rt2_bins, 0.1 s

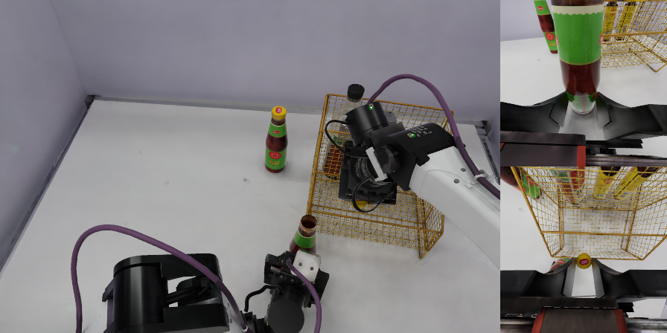R 342 -162 175, 54 -3 -84, -6 -100 1, 33. L 264 -64 44, 97 -24 -5, -24 -97 -1, 53. Camera -107 -1 777, 64 7 -77, 10 -100 0

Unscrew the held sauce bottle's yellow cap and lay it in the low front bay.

0 128 128 128 128 128 128 255 128 128 128 128 128 128 215
